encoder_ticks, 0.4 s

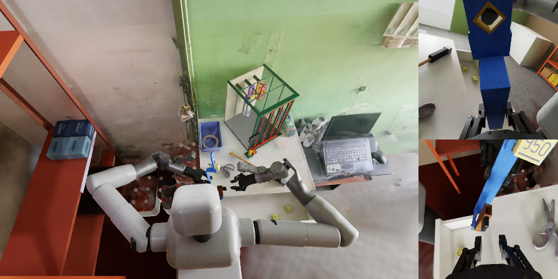R joints -69 83 66 -129 56 26 60, 255 -150 159, 1 78 -63, 99 -9 -10, 26. L joints -99 44 125 -101 -98 -3 -58, 287 -32 157, -38 -91 -16, -86 28 41, 30. Camera -133 -25 1241, 52 -1 -85, -5 -100 -1
1258,2993,2802,583,2683,2343,2733,26,917,2547,3467,900,938,2019,1384,30

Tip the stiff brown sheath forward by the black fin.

1250,3015,2793,599,2765,2440,2713,25,917,2547,3467,900,938,2019,1384,0
